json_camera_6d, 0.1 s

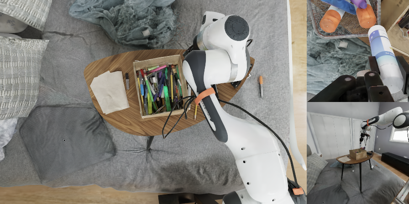R 142 -196 1043, -21 -2 98, -76 63 -15, 24. Camera 1194, 0 -19 -98
{"arm": {"position": [0.142, -0.196, 1.043], "rotation": [0.617, 0.773, 0.148, -0.759, 0.635, -0.145], "gripper": 0.024}}

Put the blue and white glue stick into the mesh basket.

{"arm": {"position": [0.157, -0.209, 1.046], "rotation": [0.581, 0.806, 0.115, -0.798, 0.592, -0.113], "gripper": 0.000}}
